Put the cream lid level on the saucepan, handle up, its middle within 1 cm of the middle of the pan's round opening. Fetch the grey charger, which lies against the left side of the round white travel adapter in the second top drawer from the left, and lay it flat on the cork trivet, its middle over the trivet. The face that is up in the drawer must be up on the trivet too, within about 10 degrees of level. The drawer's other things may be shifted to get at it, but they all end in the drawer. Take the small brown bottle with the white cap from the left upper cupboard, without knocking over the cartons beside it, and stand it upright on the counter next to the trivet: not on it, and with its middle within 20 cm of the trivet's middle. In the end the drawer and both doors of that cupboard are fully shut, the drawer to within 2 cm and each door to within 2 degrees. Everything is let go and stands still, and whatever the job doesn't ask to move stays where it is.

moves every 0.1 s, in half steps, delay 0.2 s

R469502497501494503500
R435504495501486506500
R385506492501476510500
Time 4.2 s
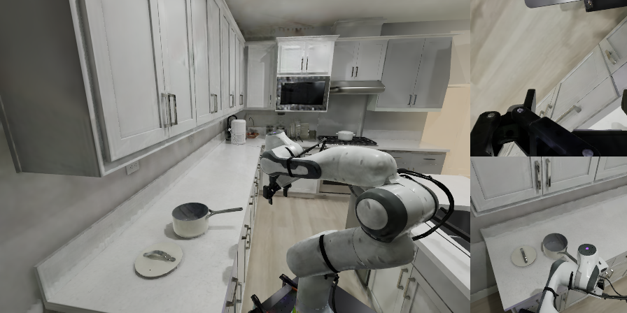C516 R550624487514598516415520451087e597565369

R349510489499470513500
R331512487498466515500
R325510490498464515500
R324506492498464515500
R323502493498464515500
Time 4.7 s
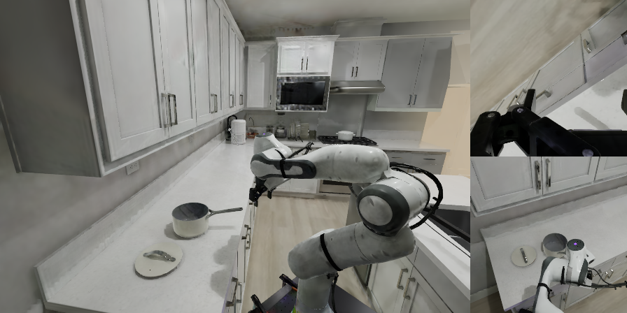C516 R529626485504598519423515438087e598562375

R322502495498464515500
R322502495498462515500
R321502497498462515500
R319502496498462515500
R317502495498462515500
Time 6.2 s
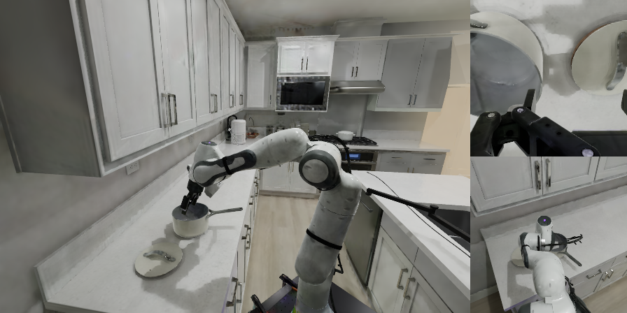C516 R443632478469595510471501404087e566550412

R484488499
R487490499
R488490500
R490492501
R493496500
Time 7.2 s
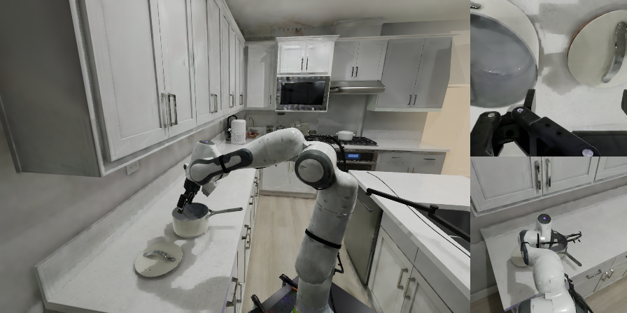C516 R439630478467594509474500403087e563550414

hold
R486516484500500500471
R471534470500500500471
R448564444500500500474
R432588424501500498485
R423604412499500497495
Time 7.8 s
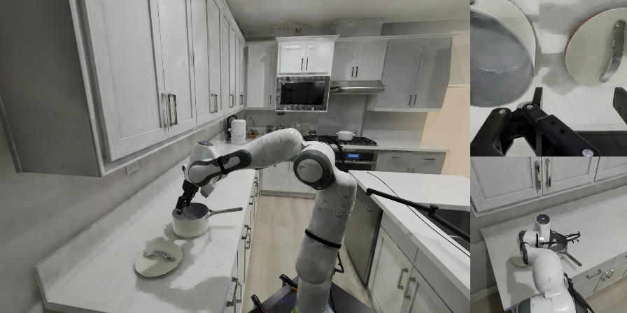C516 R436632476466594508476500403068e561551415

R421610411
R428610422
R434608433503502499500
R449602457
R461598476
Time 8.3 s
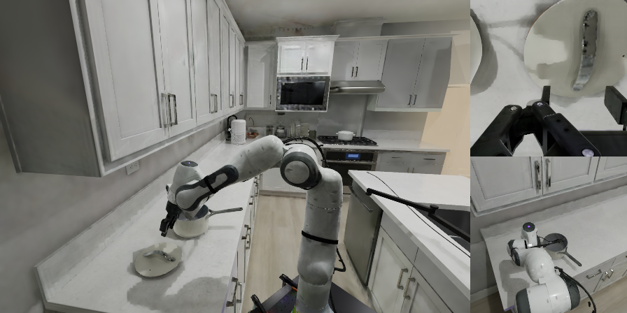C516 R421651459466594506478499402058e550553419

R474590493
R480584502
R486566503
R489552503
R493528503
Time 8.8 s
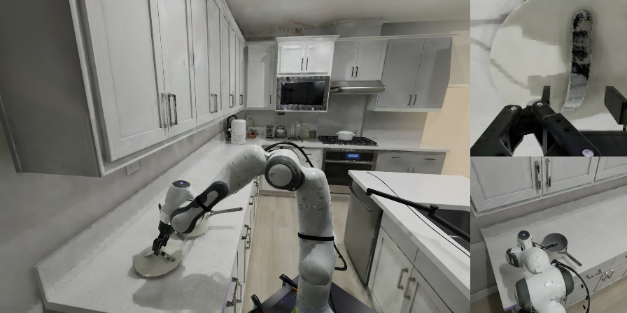C516 R414669454466594506479499402058e539558423

R496510502
hold
R499496502
R501496503
hold
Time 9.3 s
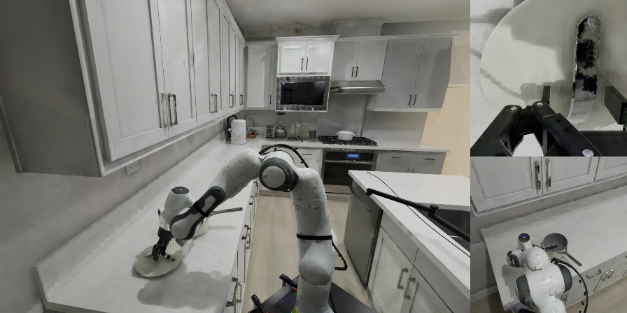C516 R413675455466594506479499402058e535560425

hold
hold
hold
hold
hold
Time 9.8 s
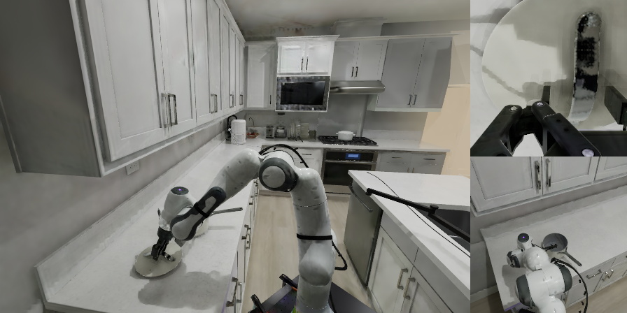C516 R413675455466594508477500403058e535560425

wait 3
R503498499501500498460
R503498499501500498460
R503498499500500500460
R503498499498500499460
R503498499498500499465
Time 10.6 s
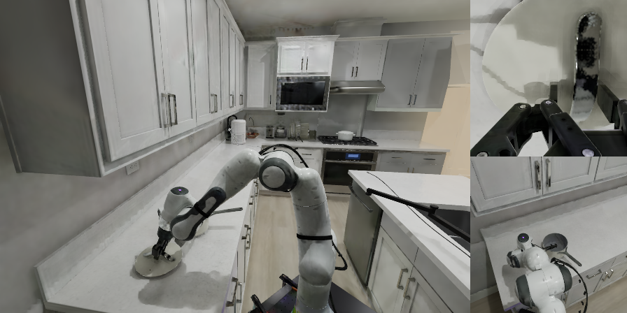C516 R413675455466594508477500403039e535560425

R503498499498500499475
R503500499498500499478
R503500499498500499478
R503500499498500499478
R503498499
R503498499
R502500501
R502500501
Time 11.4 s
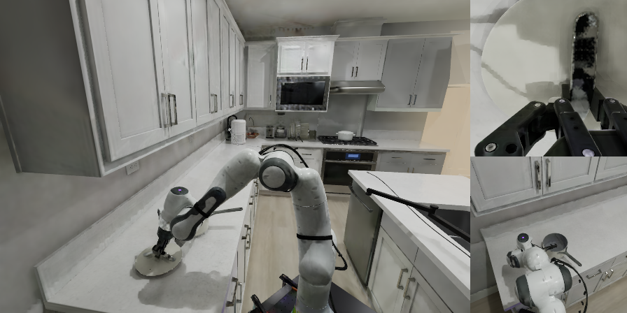C516 R413675455467594508477500403021e535560425

R502466504
R504434505
R504386509
R498348511
R498326518504498505490
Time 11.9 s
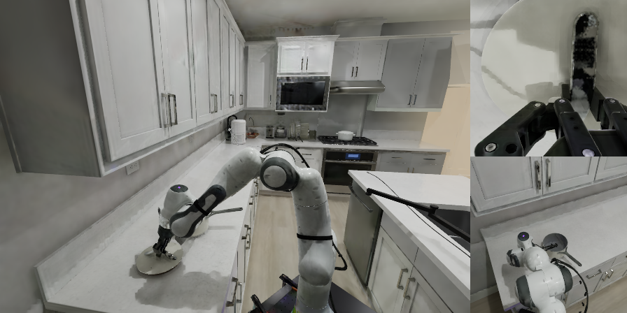C516 R414672455469595507476499403021e537559424

R501320524504498505490
R516360564504498505490
R527400604502496504490
R539450642502496504490
R543482666
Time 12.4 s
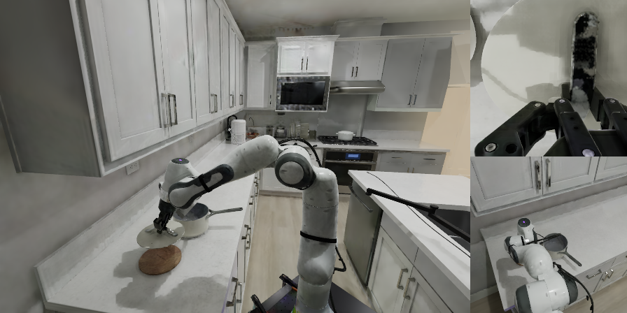C516 R417644461469595507476499403021e547554420

R542496675
R537500671
R528504663502498504490
R522508657502498504490
R513520638504498505490
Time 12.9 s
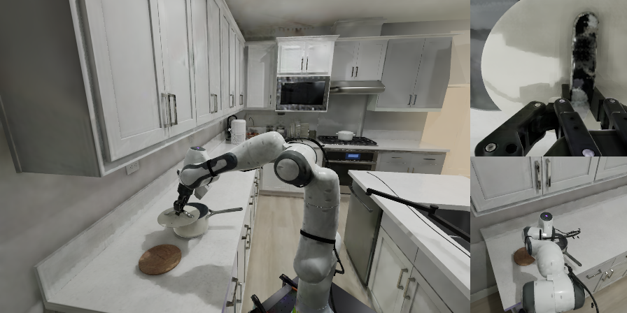C516 R430641490469595507476499403021e550554425

R505532621504498505490
R495532591502496504490
R488528573504498505490
R478514550504498505490
R475504536506498506490
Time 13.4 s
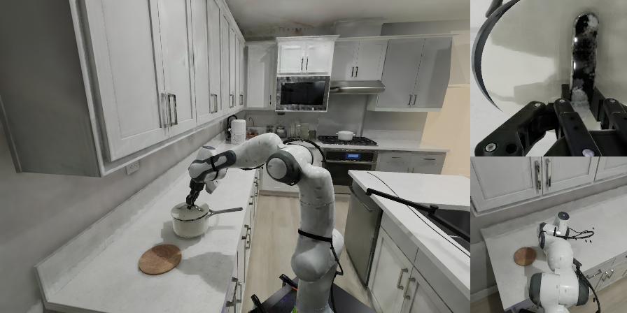C516 R438646511469595506476498403021e548557432

R472496525506498506490
R474492524506500506490
R476492523506500506490
R476494523506500506490
R478498520506500506490
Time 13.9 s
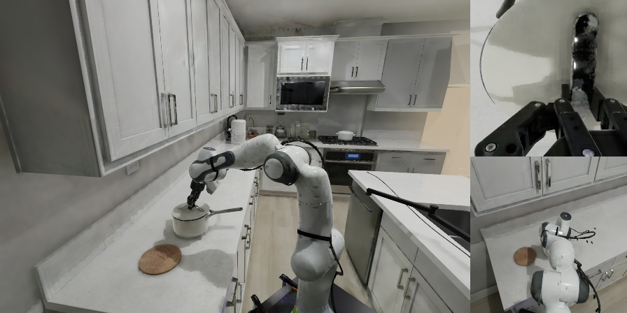C516 R438648514469595505477498403021e547558434

R483500515
R490502508
R495502504
R498500499
hold
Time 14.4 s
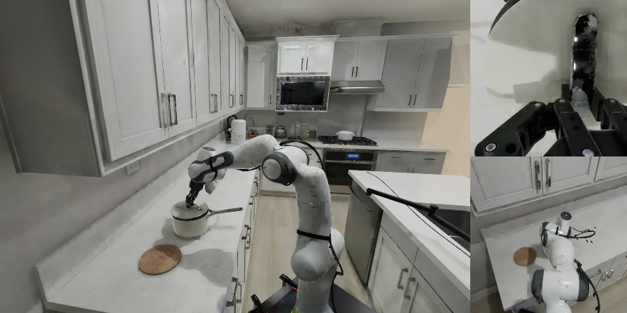C516 R436647517467594508477500403021e545559436

R502498497
R502498497
R504498498
R504498498
R504498498
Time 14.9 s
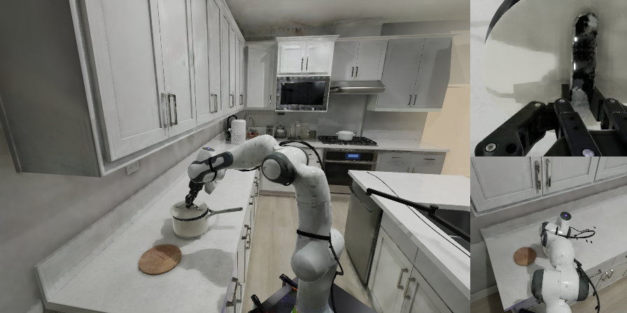C516 R435647517466594508477500403021e545559436

R504498498
R504498498
R507502497
R509504496
R508508495
R508512495
R508516495
R508520495
R508520495
R505522496
R505518496
R504514498
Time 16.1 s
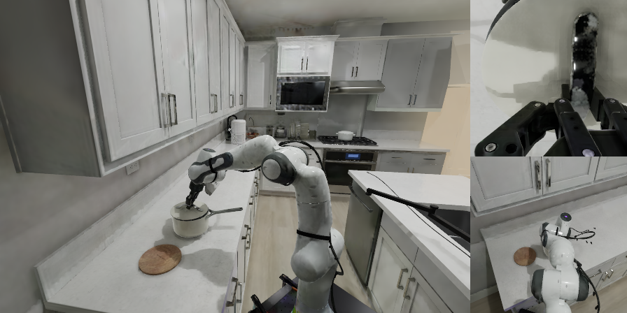C516 R436649517466594508477500403021e545559436

R504512498
R504512498
R504512498
R504512498
R504512498
R505512496
R505512496
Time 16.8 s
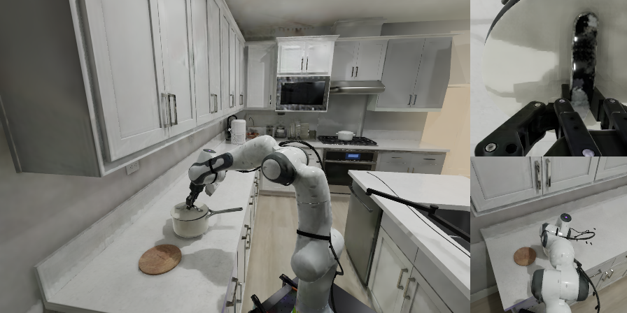C516 R436649517466594508477500403021e545559436

R505510496
R505510496
R505510496
R505510496
R503508495
R505508496
R505508496
R503508495
R505508496
R505508496
R508504495
R513500494
R513506494
R513510494
R512510496
R512510496
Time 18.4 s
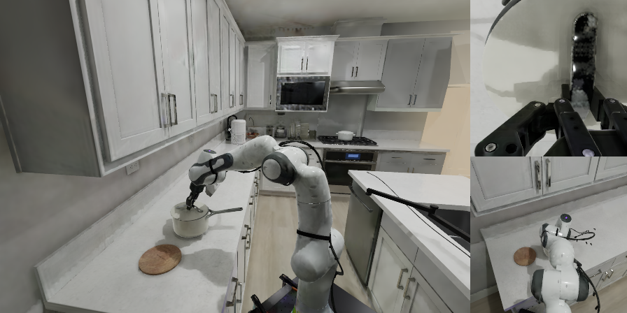C516 R436650517466594509477501403022e545559436

R512510496
R512510496
R512510496
R512510496
R512510496
R512510496
R510510495
R512510496
R512510496
R512510496
R512510496
R512510496498500496528
R512510496498500496528
R512510496498500496528
R504498500500500500520
R504496505500500500510
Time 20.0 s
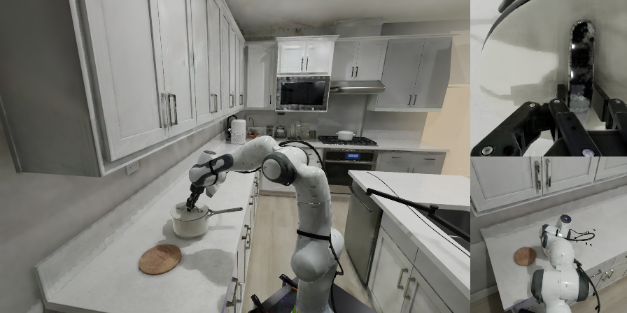C516 R437651516467594508477500403035e545559436

R503494507
R501492506
R501492506
R499494502
R497492501
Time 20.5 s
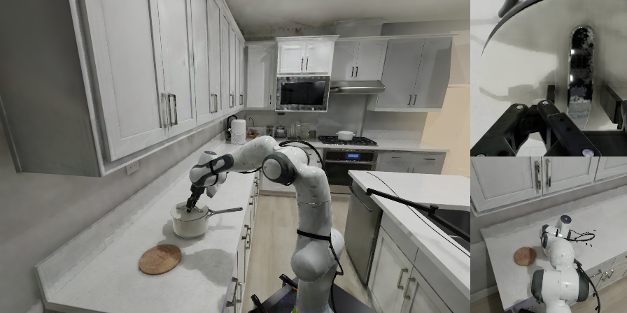C516 R437652516467594508477500403049e546559435

R496492500
R496492500
R496494500
R507460497
R520428494
R563406509493514503500
R603396524488528504500
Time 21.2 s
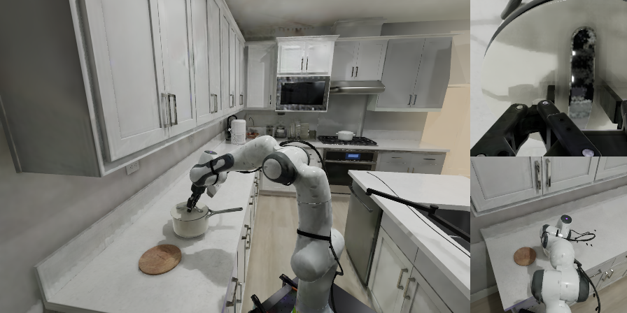C516 R438651516467594507477500403049e547558435

R643426547480550509500
R668462560474566512500
R679492564468574513500
R680506563465578514500
R676508562465578514500
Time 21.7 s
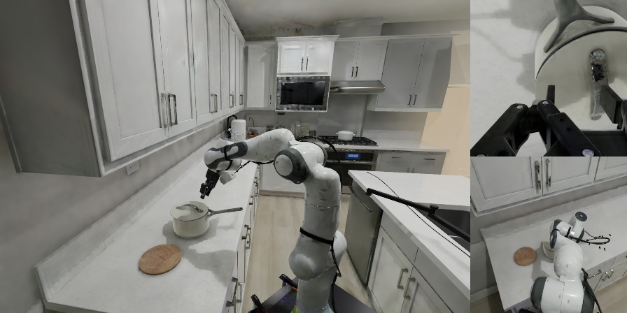C516 R460636525465593506456489411049e557554429

R671504562465580514500
R668502563467580515500
R666500563467580515500
R665504565467580515500
R662508568466580517500
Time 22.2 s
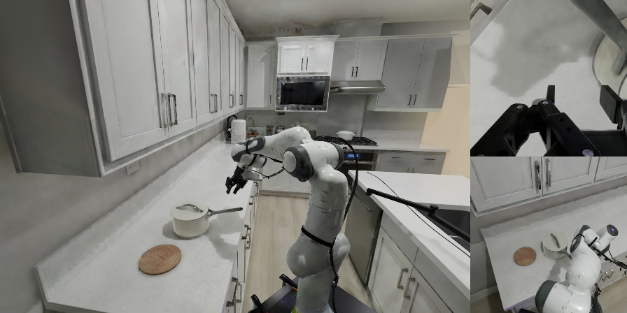C516 R496638539460592505422469445049e566552427

R655534568467576522500
R647560570469572528500
R619610567472560534500
R595648564475550541500
R555682551485532543500
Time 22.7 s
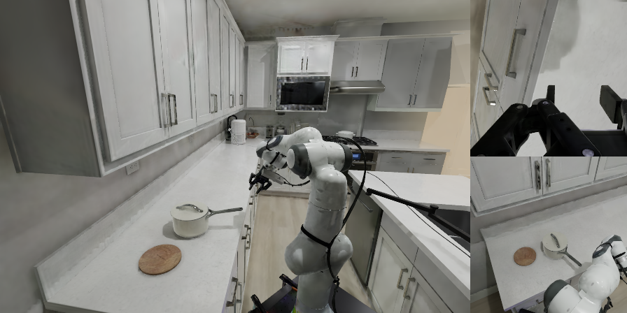C516 R528642551450586508413450492049e571553431

R531700541492520542500
R512710533500510542500
R502710527504506543500
R497708527506504544500
R498706529506502544500
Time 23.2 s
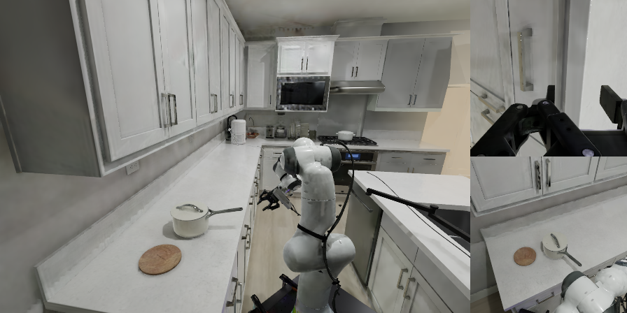C516 R537673556427568512433427511049e570561450

R484688537507502538500
R468676544506502532500
R446640544503500521500
R430608544503500511500
R422578541
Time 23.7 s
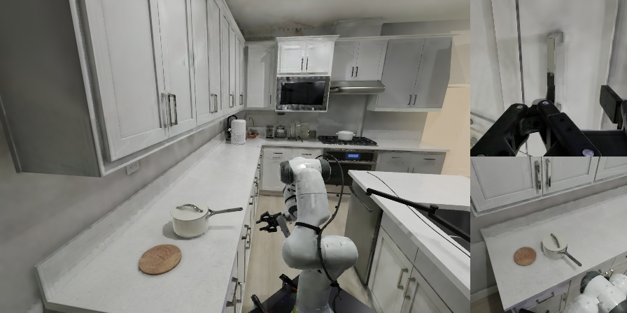C516 R534706556412545515455411508049e573581474

R423560537
R438554532
R448554527497502493500
R470548521498502492500
R488544516496504491500
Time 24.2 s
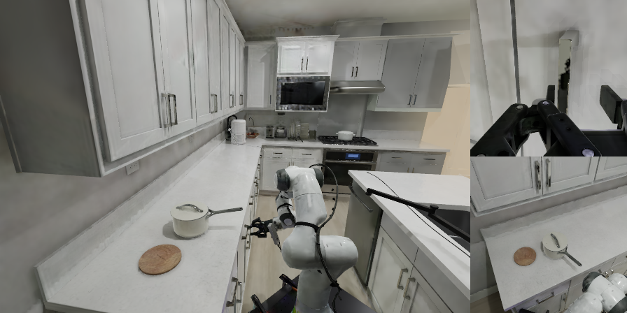C516 R520716561409539515462408506049e571593481

R500538514496504491500
R506536513496504491500
R505534510495504492500
R505534510495504492500
R503530507497502493500
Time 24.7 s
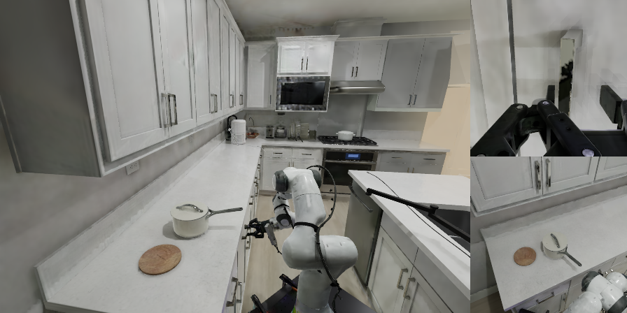C516 R516718562409539515461408505049e570595483

R500522504496502495500
R500512504
hold
R503496502
R503494499
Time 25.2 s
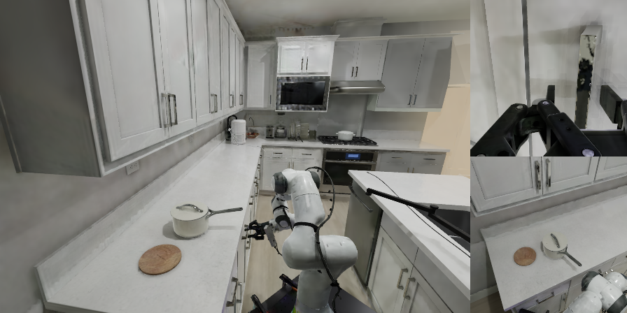C516 R517722563411542515458409507049e569597484

R502496497
R500496496
R500496496
R500496496
R500496496
R500496496
R500496496
R500496496500500500460
R500496496500500500460
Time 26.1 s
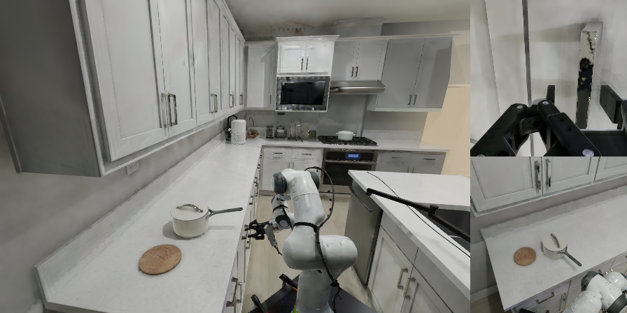C516 R517722564411543516458410508049e568597484

R500496496500500500460
R500496496500500500464
R500498496500500500474
R505508496498500499484
R505508496498500499485
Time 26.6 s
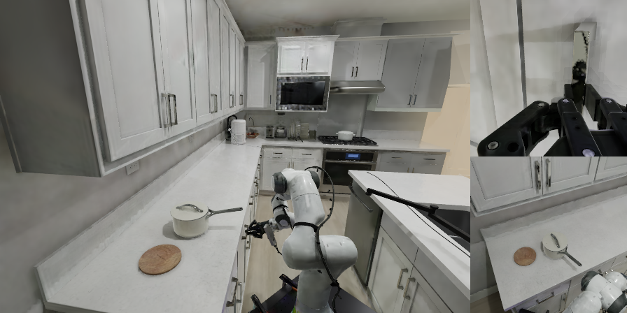C516 R516721564411542515459409507015e569597483

R505508496498500499485
R505508496498500499485
R505508496
R505508496
R505508496
R505508496
R537508490
R569508484
R612506475
R648506470
R672506466
R680506464
R678506465
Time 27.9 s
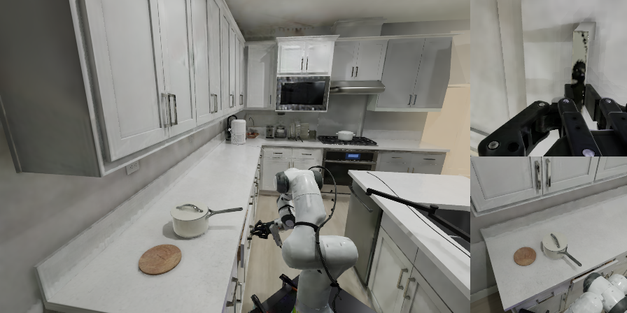C516 R528721562410542515459409508015e573596483

R668506465
R655506467
R644506469
R637504470
R635504469502492504490
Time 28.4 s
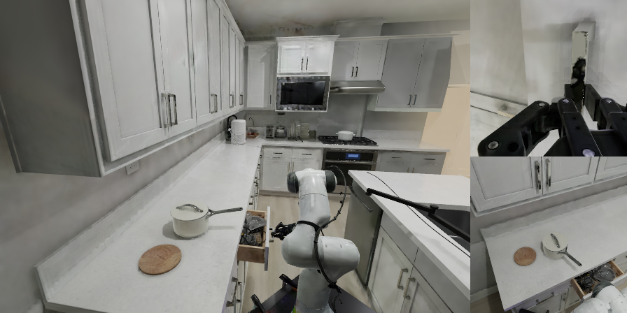C516 R561721556411543517458410509015e586596482

R635504469502492504490
R641504467501490506490
R635504469501490506490
R631504468501490506490
R602504472501490506490
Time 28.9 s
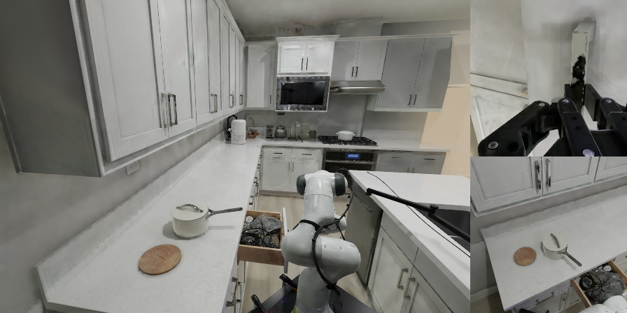C516 R588721552412544519457410510015e597599480

R578504478501490506490
R538504484501488506490
R509504489501488506490
R491504492499488506490
R484504492499488506490
